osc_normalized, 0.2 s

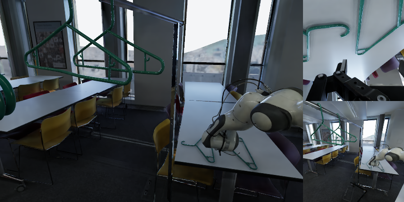R 731 -276 119, 58 -48 -66, 73 67 15, 88. Camera 56 728 710, 79 -55 -28, -57 -82 1

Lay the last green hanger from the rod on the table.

[0.000, 0.000, 0.000, 0.000, 0.000, 0.000, -1.00]
